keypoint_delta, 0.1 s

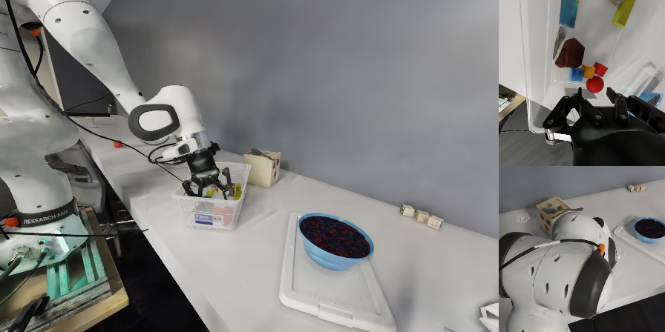R -88 299 509, 32 94 -11, 94 -30 16, 63. Camera 370, 1 32 95, 100 -5 0

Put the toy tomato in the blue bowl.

R516520498498502502506498502
